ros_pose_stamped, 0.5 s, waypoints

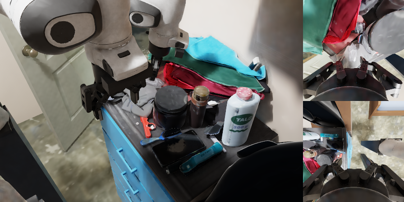R 326 -226 306, -1 -1 -100, -100 0 1, 85. L 586 -3 136, -8 18 -98, -65 -75 -9, 53. Camera 172 -588 744, 39 56 -73, 82 -57 0
right_pose: {position: {x: 0.3258, y: -0.2264, z: 0.3061}, orientation: {x: 0.707, y: -0.707, z: -0.001, w: 0.009}}
right_gripper: {position: 0.0849}
left_pose: {position: {x: 0.5862, y: -0.0026, z: 0.1359}, orientation: {x: -0.933, y: 0.345, z: 0.067, w: 0.072}}
left_gripper: {position: 0.0531}

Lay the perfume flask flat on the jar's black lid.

left_pose: {position: {x: 0.5861, y: 0.0022, z: 0.0881}, orientation: {x: -0.921, y: 0.371, z: 0.084, w: 0.087}}
left_gripper: {position: 0.0470}
